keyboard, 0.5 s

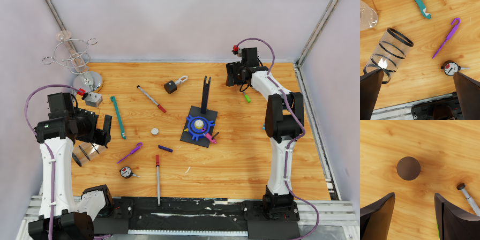R 242 888 728, -15 73 67, 98 0 22, 54. L -311 758 387, 16 82 55, 96 -1 -27, 93. Camera 962, -2 86 50, 100 2 0

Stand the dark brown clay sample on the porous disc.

R> w1 x1
